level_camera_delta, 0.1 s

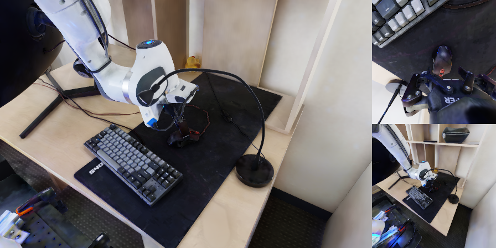R -12 580 646, 25 97 8, -33 0 94, 88. Camera 609, 0 65 76, 100 0 0

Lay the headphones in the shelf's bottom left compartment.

R455450516500478500500
